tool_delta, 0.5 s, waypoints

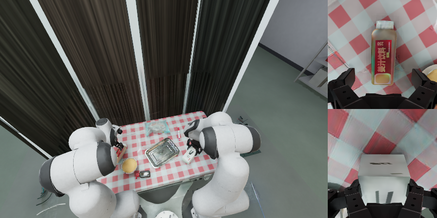R 214 1072 521, -23 94 -26, 74 0 -67, 57. L -381 993 521, 0 100 1, 93 0 -35, 85. Camera 1115, -1 73 68, 100 1 0

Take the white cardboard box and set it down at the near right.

R499500498501501500528 L498502501500499500500
